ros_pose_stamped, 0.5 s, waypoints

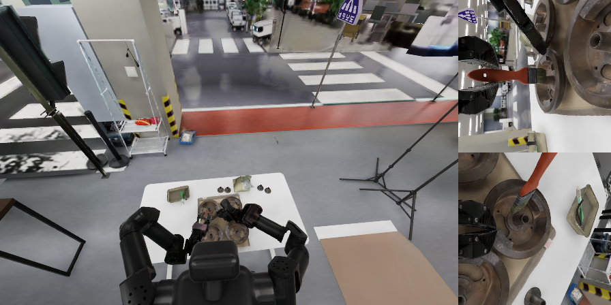R 501 0 54, 46 55 -70, 77 -64 0, 0. L 446 78 166, 89 -20 -42, 21 98 -2, 22. Camera -67 -39 1278, 69 -4 -73, -5 -100 0
right_pose: {position: {x: 0.5007, y: 0.0005, z: 0.0545}, orientation: {x: -0.834, y: -0.392, z: -0.352, w: 0.164}}
right_gripper: {position: 0.0000}
left_pose: {position: {x: 0.4461, y: 0.0779, z: 0.1658}, orientation: {x: 0.083, y: 0.837, z: -0.067, w: 0.536}}
left_gripper: {position: 0.0220}

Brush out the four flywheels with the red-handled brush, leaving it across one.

right_pose: {position: {x: 0.4981, y: -0.0017, z: 0.0519}, orientation: {x: -0.836, y: -0.393, z: -0.346, w: 0.163}}
left_pose: {position: {x: 0.4470, y: 0.0783, z: 0.1885}, orientation: {x: 0.084, y: 0.836, z: -0.068, w: 0.538}}
left_gripper: {position: 0.0000}
